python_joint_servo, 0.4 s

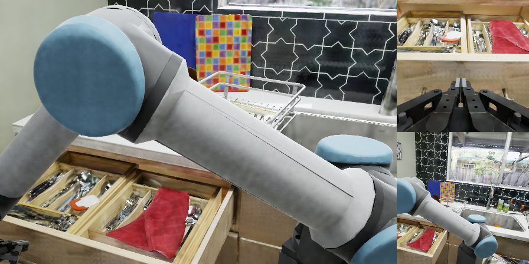R joints -134 -32 78 -111 -142 121, 499 430 176, 38 -74 -56, -89 -46 1, 1. Camera -221 538 749, 68 -60 -43, -66 -75 0
arm.servo_j([-2.339, -0.555, 1.362, -1.929, -2.474, 2.104])
arm.gripper.move(0.001)

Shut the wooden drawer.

arm.servo_j([-2.341, -0.527, 1.356, -1.964, -2.496, 2.099])
arm.gripper.move(0.000)
